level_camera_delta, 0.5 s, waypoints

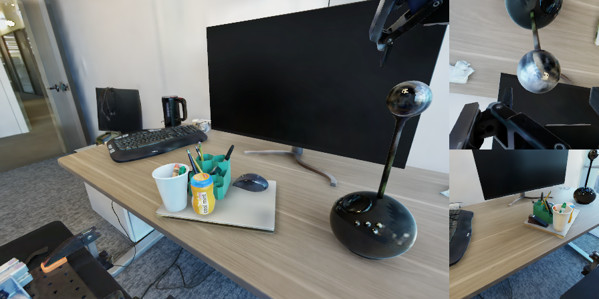R 299 15 368, 15 91 40, -92 -2 40, 86. Camera 383, -1 37 93, 100 3 0

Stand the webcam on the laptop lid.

R520554517501503498501
